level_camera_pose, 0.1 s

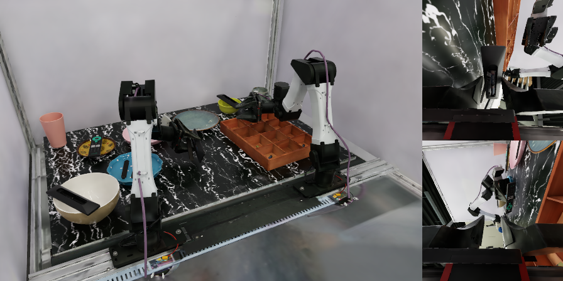R 110 552 1162, -100 1 -8, 1 100 -2, 40. L -66 636 1068, 81 39 43, 40 -91 7, 44. Camera 705, 0 51 86, 100 0 0
R528638540400501492501600498040 L483659517581539543540409507044

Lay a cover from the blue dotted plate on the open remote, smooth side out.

L486664514575556536556418511028
